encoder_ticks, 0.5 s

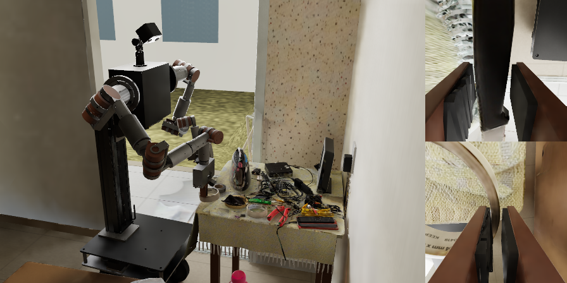R joints -40 55 36 -101 60 103 65, 391 -275 81, -1 -1 -100, -2 -100 1, 6. L joints -71 -101 153 -123 34 108 33, 217 165 -13, 22 -8 -97, -97 -1 -22, 23. Camera 933 -1683 876, -32 88 -34, 94 34 0
1588,2678,2462,898,2732,3225,2790,6,1245,900,3792,653,2437,3278,2423,23

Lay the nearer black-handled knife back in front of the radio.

1588,2678,2462,898,2732,3225,2790,0,1134,842,3794,650,2451,3359,2458,17
